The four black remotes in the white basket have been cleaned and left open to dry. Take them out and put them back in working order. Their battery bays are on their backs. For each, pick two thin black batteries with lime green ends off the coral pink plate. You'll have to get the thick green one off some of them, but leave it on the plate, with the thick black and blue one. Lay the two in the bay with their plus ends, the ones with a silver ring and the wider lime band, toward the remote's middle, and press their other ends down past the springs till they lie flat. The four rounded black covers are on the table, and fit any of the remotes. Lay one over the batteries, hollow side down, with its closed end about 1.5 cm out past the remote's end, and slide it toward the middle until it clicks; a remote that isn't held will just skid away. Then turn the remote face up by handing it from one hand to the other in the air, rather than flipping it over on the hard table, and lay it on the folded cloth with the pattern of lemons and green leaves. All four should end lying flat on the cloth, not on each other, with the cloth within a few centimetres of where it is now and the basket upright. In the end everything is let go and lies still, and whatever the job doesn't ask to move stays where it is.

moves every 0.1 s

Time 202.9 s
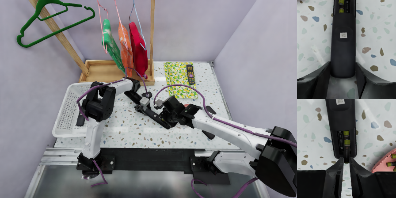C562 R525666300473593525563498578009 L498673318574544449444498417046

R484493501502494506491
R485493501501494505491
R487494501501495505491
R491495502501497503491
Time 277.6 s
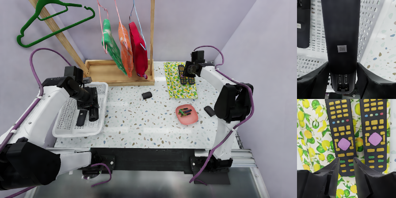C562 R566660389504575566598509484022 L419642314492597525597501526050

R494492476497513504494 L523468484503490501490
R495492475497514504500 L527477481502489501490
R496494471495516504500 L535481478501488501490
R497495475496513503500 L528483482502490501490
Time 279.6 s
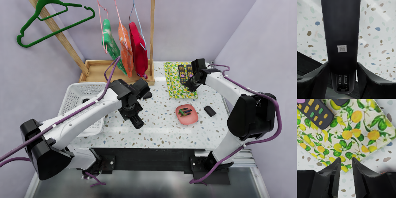C562 R564659357518589543567522429019 L475643303483596521580501559050

R499501471494514501500 L526495506502489502490
R500502468494514501500 L526495508502489503490
R501503464493516502500 L533495510502488503490
R501502470494513501500 L525496508502491503490
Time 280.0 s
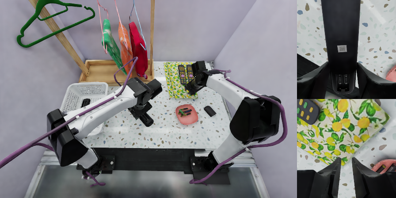C562 R564659351518591537556521420019 L487645305482596520575500566050

R501502471494513501500 L523500506501491503490
R500503469493513501500 L522502506501490503490
R500505464492515502500 L530504509501489503490
R499504468493512501500 L523503506501491503490
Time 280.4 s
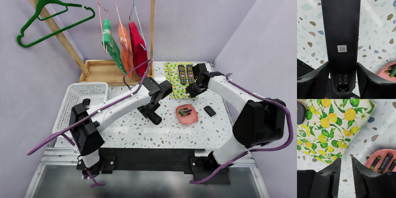C562 R564660345519593531545520413019 L498648308480596519569500572050

R499504468493513502500 L519510504501491503490
R498505467493513503500 L516513503501490503490
R498507463491514504500 L521517506501490503490
R497506468492511503500 L517514505501492503490
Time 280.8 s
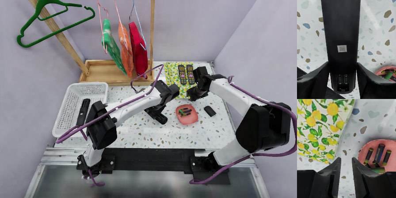C562 R564660338519595526533519407019 L506656309478596517563501578050

R497506472493511503500 L511518503500492502490
R497508474493510503500 L505517502501492502490
R498510473493510502500 L506516504502492500490
R498509476493508502500 L506519503501494501490
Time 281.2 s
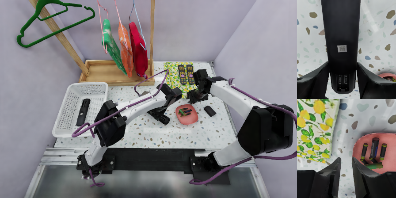C562 R564662335517596522523517404019 L509662310476596516557500582050

R499507478494507501500 L504518501500495501490
R499505482495504501500 L501515499500496502490
R499504484495503500500 L498512498500497502490
R499502486496502499500 L497509497500497502490
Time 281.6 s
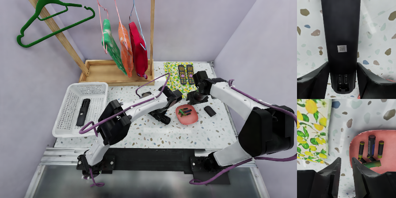C562 R564663333516597520519517403019 L511667311476596516554499584050

R500502487496501499500 L497509497499498502490
R500503487495501499500 L497509497499498502490
R500503487495500498500 L496510497499498502490
R500503488496500498500 L495510496499498503490
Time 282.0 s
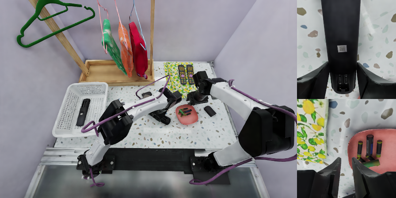C562 R564663332516597518518515403019 L511670311476596516552499585050

R500502490497500499500 L495506496499499503490
R500501494 L496503497
L495500496
L495499496498500503490
